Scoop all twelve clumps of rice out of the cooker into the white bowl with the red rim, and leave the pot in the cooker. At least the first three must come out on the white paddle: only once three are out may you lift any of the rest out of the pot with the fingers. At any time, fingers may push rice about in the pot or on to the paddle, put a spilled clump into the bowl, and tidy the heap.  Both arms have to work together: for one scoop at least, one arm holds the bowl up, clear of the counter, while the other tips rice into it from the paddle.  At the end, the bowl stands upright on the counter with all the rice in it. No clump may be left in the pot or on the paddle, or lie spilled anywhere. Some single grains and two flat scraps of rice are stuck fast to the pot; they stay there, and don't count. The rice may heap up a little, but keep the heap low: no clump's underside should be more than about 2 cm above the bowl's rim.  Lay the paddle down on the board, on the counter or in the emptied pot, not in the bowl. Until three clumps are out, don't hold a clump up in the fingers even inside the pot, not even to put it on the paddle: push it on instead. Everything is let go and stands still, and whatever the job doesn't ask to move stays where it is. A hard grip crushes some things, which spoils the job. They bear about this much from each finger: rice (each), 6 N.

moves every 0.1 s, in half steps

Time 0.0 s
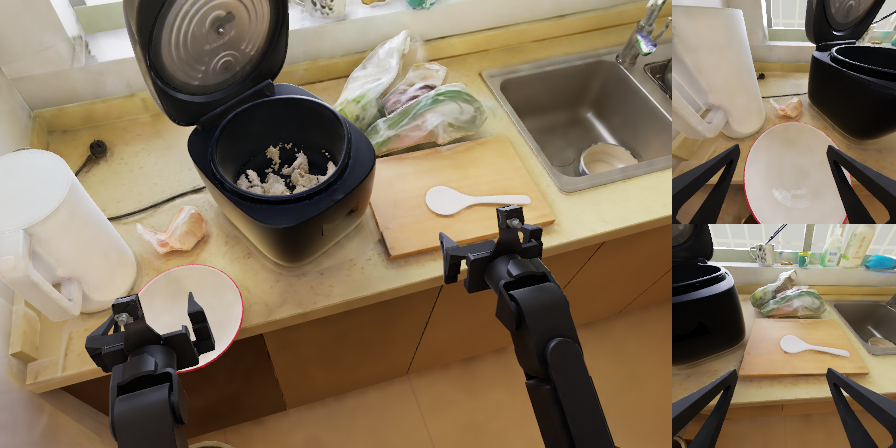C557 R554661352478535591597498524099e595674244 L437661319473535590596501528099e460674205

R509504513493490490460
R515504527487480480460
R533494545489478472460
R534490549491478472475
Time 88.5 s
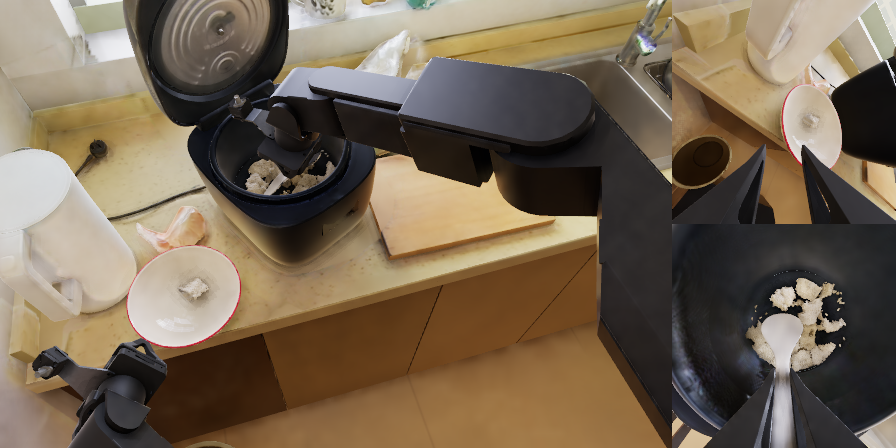C557 R482656376487598513546494589016e547579326 L430673306479563575559447561040e464675205

R501532496493502494490
R501530496495502496490
R500532494493500494490
R500532494493500494490
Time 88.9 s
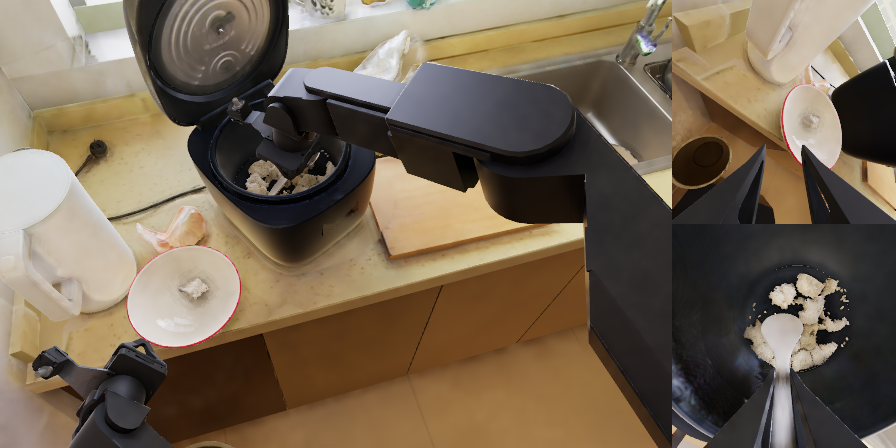C557 R482658377490599512546494589016e543581325 L430673306479563575559447561040e464675205

R497530495495502496490e485530496
R500528492
R502522492
R500518492
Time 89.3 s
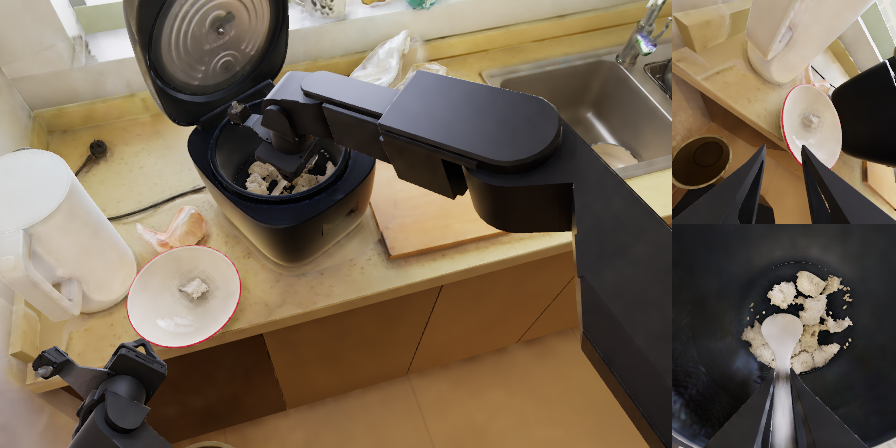C557 R482660377491599511547495588016e542583325 L430673306479563575559447561040e464675205

R499516489
R499516489
R500516492
R500510494
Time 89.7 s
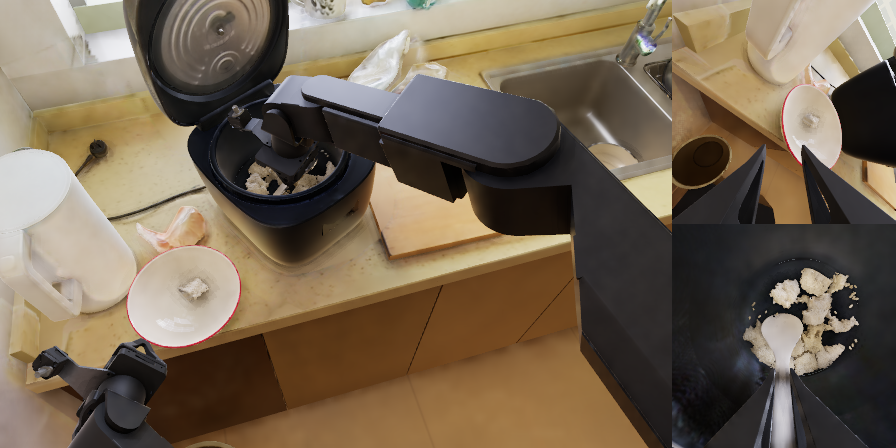C557 R482661376491599509547496588016e542584325 L430673306479563575559447561040e464675205

R501504498
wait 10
R500500500
hold
hold
hold
R494498500502500499490
R489496501506498495490
R483492501506498493490
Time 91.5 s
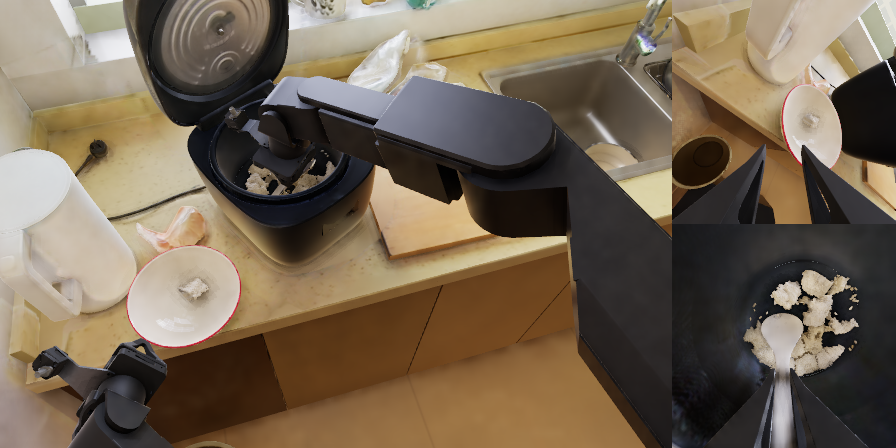C557 R480661376493599510546494589016e540585324 L430673306479563575559447561040e464675205

R487494502506498495490
R489494509506498495490
R494492513506500495490
R490492514506502495490
